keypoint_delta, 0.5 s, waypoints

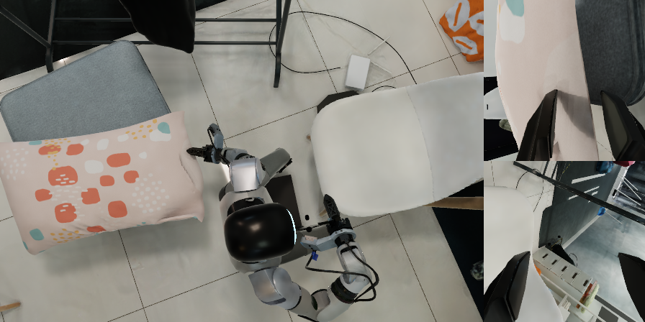R 240 1099 55, -18 54 82, -35 -81 46, 78. L -181 1416 265, -91 38 18, 40 92 6, 38. Camera 1878, 0 99 16, 100 0 0

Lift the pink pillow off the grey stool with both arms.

R500500500501500500500500500 L501500500513535502484460498
